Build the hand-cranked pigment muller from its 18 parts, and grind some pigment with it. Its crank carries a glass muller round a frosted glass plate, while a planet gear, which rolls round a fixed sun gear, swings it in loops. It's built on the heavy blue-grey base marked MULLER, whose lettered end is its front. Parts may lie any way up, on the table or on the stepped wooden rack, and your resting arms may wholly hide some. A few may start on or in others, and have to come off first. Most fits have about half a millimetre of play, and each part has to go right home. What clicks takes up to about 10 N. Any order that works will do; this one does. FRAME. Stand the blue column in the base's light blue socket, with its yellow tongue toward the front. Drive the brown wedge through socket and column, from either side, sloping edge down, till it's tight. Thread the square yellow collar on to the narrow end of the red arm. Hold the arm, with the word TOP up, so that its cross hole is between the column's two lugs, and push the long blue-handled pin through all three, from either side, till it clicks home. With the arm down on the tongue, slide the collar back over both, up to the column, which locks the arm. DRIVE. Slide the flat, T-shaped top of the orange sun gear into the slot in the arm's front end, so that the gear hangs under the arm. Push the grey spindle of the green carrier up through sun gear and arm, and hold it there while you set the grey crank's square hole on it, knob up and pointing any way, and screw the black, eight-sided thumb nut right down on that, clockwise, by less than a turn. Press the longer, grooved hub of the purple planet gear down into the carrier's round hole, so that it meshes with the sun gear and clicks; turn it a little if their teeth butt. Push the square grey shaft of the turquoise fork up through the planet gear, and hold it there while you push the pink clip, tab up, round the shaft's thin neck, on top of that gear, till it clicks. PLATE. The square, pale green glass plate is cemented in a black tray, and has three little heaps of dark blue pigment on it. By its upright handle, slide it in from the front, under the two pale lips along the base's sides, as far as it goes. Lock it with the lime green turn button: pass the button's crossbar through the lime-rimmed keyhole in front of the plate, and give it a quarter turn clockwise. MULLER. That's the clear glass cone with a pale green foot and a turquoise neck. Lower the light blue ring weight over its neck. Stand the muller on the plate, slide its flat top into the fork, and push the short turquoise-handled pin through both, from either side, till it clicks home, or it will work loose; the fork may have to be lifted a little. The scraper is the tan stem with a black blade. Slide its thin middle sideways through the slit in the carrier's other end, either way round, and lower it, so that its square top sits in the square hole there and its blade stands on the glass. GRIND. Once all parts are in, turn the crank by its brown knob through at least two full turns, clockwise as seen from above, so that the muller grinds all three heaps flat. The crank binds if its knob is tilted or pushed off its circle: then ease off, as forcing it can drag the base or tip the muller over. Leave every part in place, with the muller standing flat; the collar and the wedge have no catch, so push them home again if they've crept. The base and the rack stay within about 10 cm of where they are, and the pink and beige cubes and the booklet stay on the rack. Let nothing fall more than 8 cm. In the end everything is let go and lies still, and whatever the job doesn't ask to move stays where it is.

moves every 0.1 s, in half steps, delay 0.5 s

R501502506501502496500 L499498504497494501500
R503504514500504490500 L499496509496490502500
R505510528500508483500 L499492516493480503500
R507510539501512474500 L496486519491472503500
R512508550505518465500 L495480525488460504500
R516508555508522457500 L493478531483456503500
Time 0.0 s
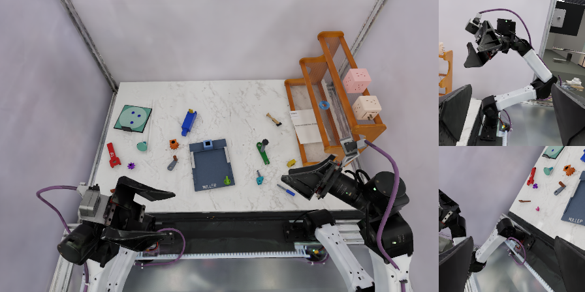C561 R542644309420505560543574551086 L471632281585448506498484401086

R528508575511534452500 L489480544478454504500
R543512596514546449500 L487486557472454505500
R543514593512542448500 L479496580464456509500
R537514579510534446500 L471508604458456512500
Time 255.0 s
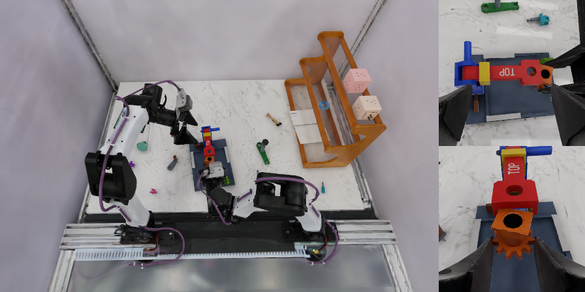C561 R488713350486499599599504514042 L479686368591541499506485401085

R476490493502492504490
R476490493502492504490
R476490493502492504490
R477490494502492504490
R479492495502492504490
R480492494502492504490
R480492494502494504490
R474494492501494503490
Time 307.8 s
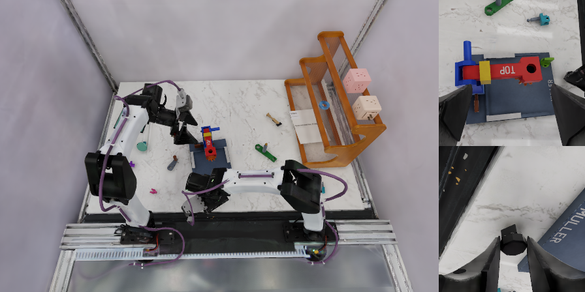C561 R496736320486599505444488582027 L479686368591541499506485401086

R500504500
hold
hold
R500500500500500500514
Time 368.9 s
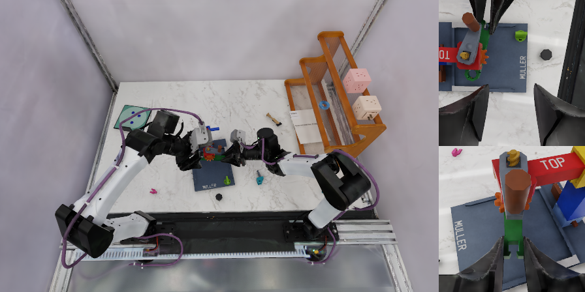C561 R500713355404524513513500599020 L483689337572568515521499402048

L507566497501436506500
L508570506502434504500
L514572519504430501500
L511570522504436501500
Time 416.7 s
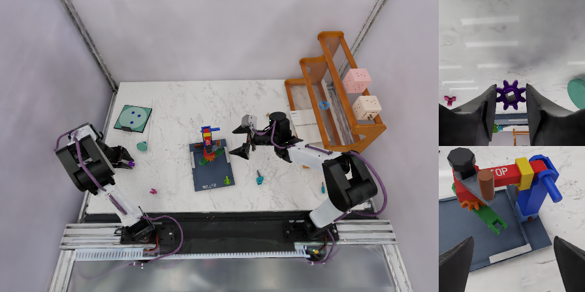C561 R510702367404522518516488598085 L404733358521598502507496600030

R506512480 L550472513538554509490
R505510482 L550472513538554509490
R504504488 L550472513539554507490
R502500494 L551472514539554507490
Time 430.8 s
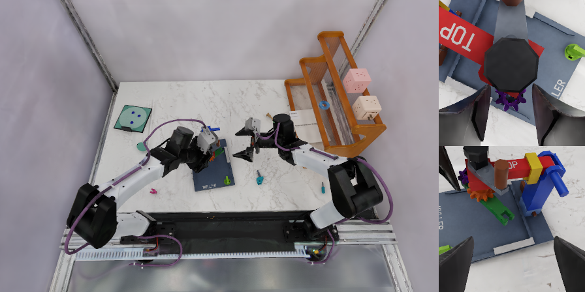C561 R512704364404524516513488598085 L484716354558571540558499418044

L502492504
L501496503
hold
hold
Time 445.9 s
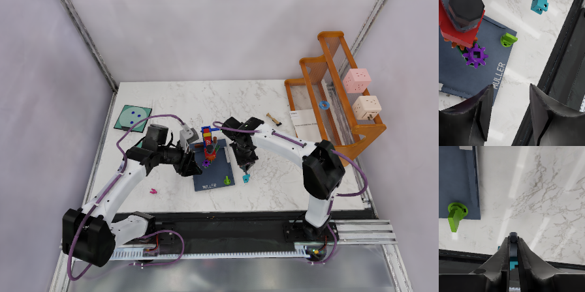C561 R521720346498599516597498526007 L481701339584552514540458419038

R431424501546514525493 L507476476482512480500
R432416504549516527493 L507478476484512481500
R442422511544516528493 L506480480486510485500
R435412506546514532493 L506484485488508489500
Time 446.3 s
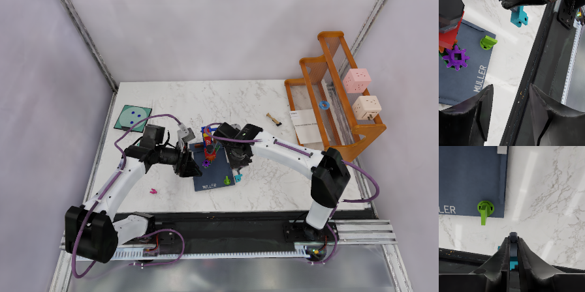C561 R513713345494594534597498524007 L482699336590542506530446421038

R439410511545516534493 L505486486490508493500
R439410511543516532493 L504488488492506494500
R446420511536512530493 L504488491492506494500
R452424513531512529493 L504486491492504494500
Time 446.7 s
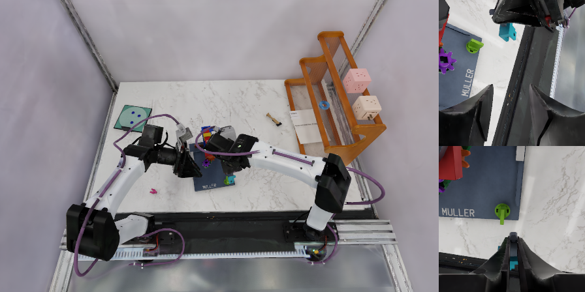C561 R506709341492587548597495525007 L482697334593536501524441423038

R460430516529512528493 L505486493493504495500
R460434511528512527493 L502488497
R458436508525510527493 L501492498
R460438509522510528493
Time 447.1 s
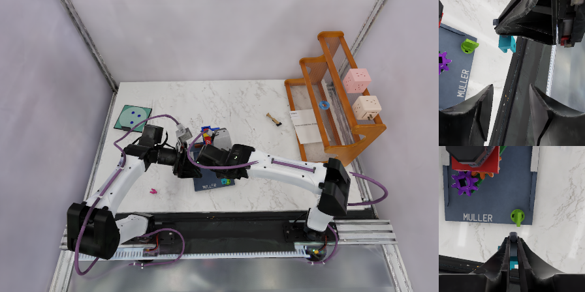C561 R500703339488579561597497524007 L482697333594535499522439424038

R462440510521510526493
R464442509521510526493
R463444508520510524493
R465450508517508524493
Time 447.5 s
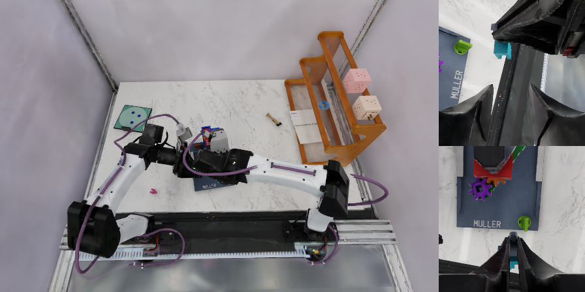C561 R497700339487573567597497522007 L483695332594533497519437425038

R469454510514508522493
R475464512512508521493
R478466511511508520493
R476466510511508520493
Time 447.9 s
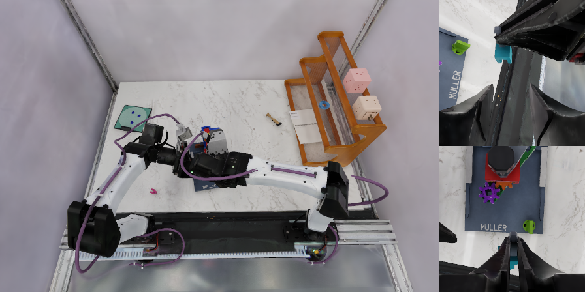C561 R495697338485569571598498522007 L483695332594533496519436425038

R477468508509508518493
R478470507507506517493
R484476506505504513493
R492488504503502507493
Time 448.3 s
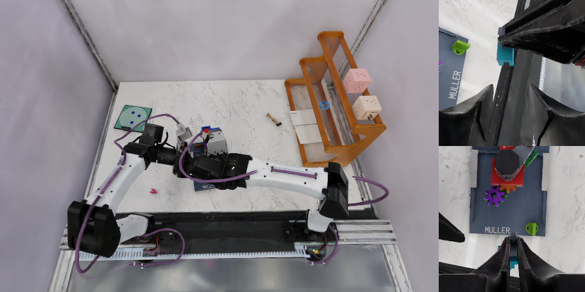C561 R494695338485567573598499521007 L483695332594533496519436425038

R499496502
hold
hold
hold
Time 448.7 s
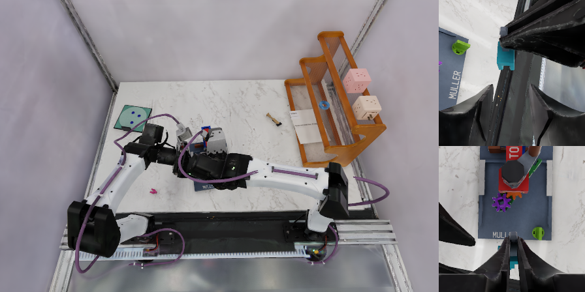C561 R492692339482563576598505519007 L483695332594533496519436425038

L509506504
L518512505503500499500
L527516504
L529522501
L528524498
L523522502496498502500
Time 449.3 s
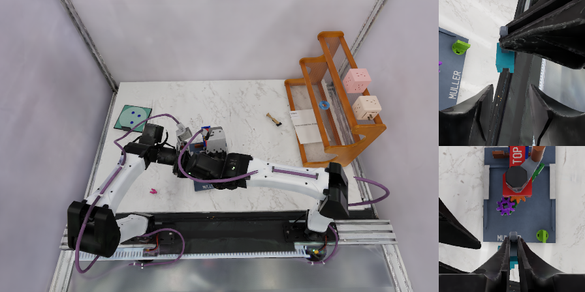C561 R491691340482562576598507518007 L483695333595532497519437425038

L518520503
L517520500
L518520498497496505500
L521522495497498505500
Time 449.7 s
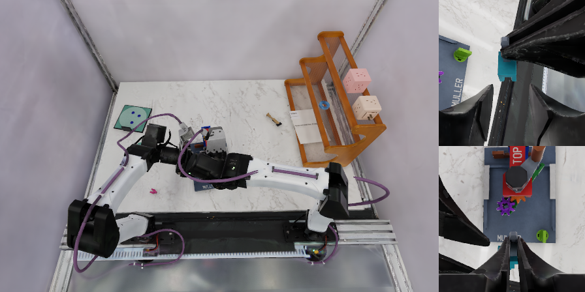C561 R491691340482562576598507518007 L486696333595531496517438423038

L515520496497496505500
L510518500497496505500
L506516499497496505500
L504516498497496505500
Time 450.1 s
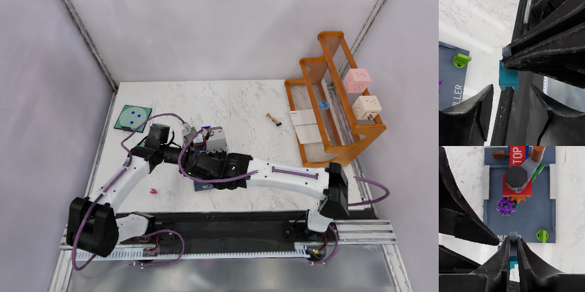C561 R491691340482562576598507518007 L489697334595530496516438423038

L502516497497496505500
L503518495497498505500
L501514496497498505500
L501508498
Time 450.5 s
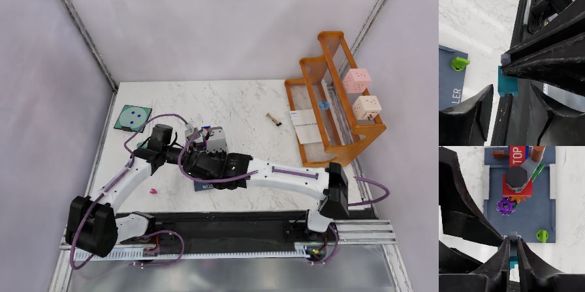C561 R491691340482562576598507518007 L490697334595529496516438423038

hold
hold
hold
hold
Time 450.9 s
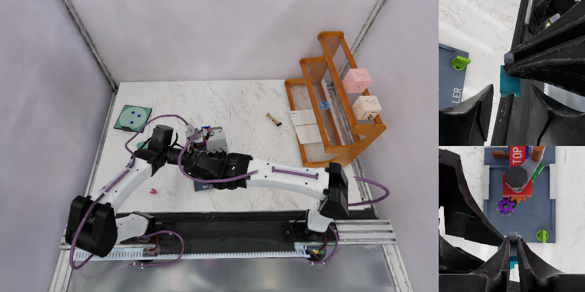C561 R491691340482562576598506518007 L491699333595531496517437424038

hold
L501500498500500500462
L501500498500500500462
L500500500500500500476
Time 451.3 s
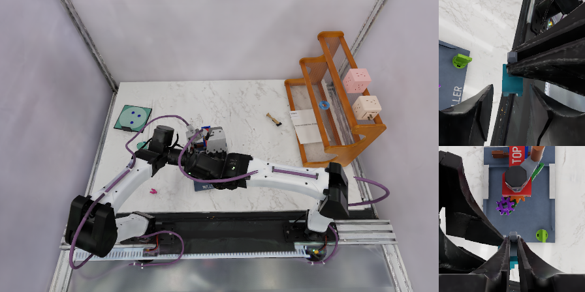C561 R491691340482562576598506518007 L491699333595532497519437424038

L499502502502500501481
L499502502502500501481
L499502502502500501481
hold
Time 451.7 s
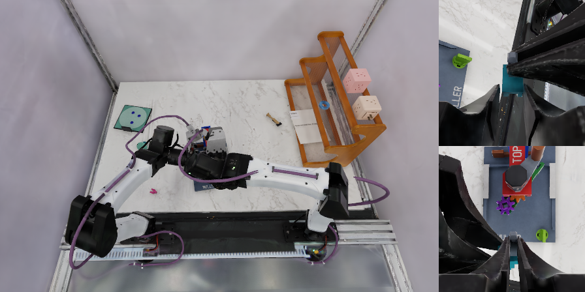C561 R491691340482563576598506518007 L491699333595531496518436425020

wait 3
R498498499502500501514
R498498499502500501514
R498498499502500501513
hold
R497504501 L499496497
R497506501 L501494496
R497506501 L501494498
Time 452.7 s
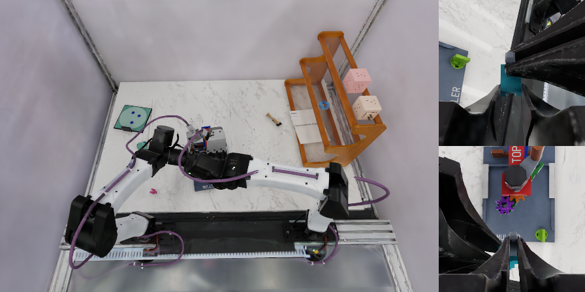C561 R492691340482563576598506518019 L491700334595532497519438424020

R497506501 L501494498
R500506500 L501492498
R500506500 L501492498
R500506500 L501492498
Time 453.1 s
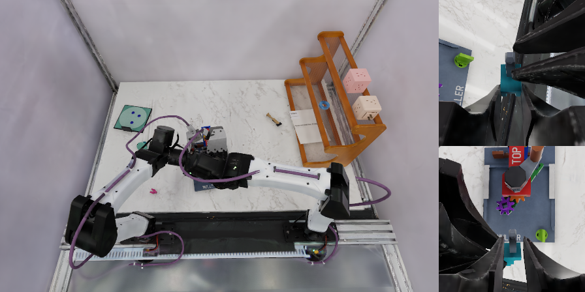C561 R492690340481562576598507518020 L491700333594533497519438424020

R502506501 L501494498
R502506501 L501494498
R502506501 L501494498
R502506501 L500494500
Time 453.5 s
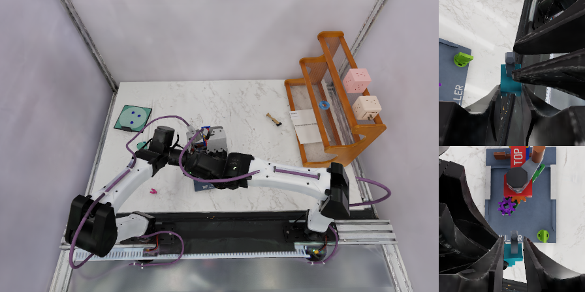C561 R491690339481562576598508519020 L491700333594533497519438424020

R502506501 L502494501
R502506501 L502496501
R502506501
R502506501
R502506501 L501496503
R502506501 L501498503
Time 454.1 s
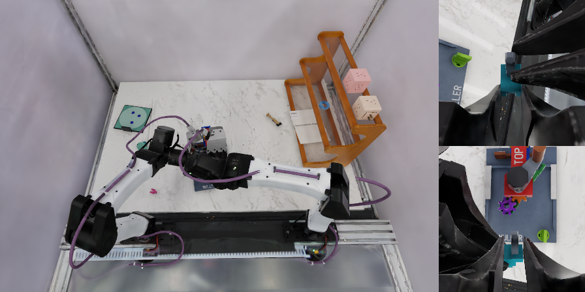C561 R491690339481562576598508519020 L491700333595532496518437424020

R500506500
R501504498
hold
hold
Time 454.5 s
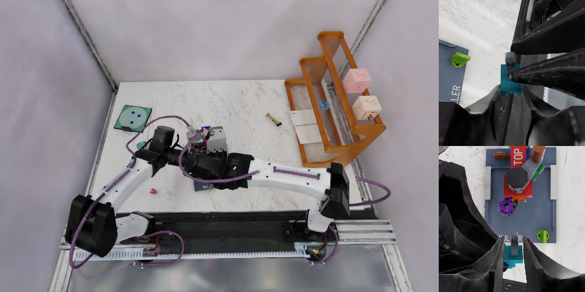C561 R491690340481562576598507518020 L491700333595532496518437425020

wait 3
R504492498
R503482495
R505470493
R506456492
R503448492
R503450495
R505468496
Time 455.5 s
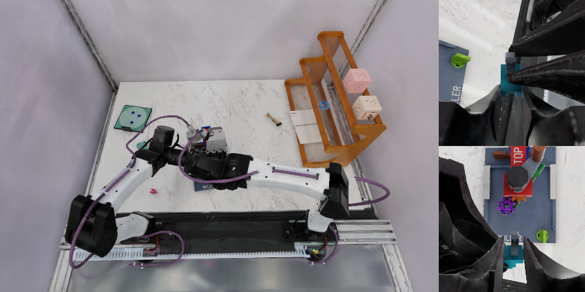C561 R491691339482562576598506519020 L491699333595532496518437424020

R504478498
R502482501
R499482502
R497480501498502506500
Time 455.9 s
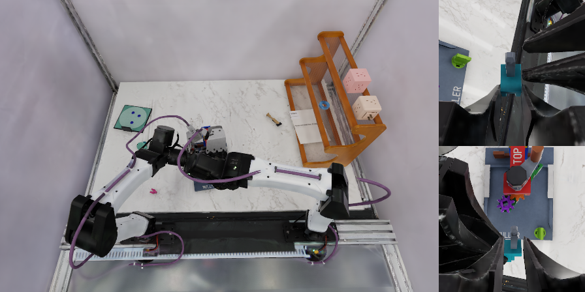C561 R492686338481562576598505520020 L491699333595532496518437424020

R496480502498502506500
R496482502498502506500
R497492501
hold
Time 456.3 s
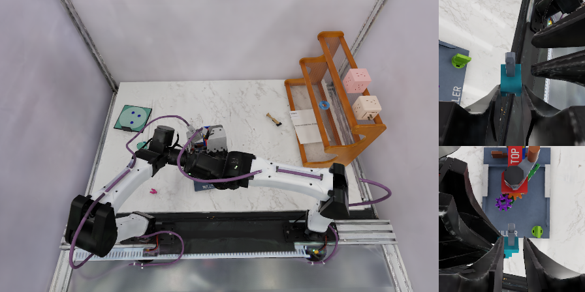C561 R493686338482563576598504519020 L491699333595532496518437424020

R502504501
hold
hold
hold
